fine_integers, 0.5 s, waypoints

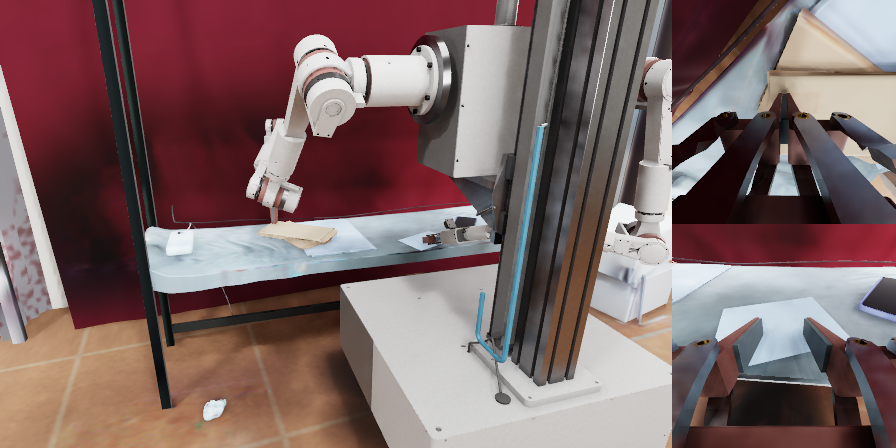R 353 -73 16, 91 10 -41, 11 -99 0, 46. L 596 410 47, 0 0 -100, -60 -80 0, 0. Camera -807 569 530, 91 -25 -34, -26 -97 0
35326,-7348,1599,-25869,-1349,-16661,4582,59577,40954,4728,29777,-9990,19,0

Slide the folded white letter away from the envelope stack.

33939,-8623,1624,-25981,-1403,-16578,4507,59601,40971,4733,29773,-10004,14,0
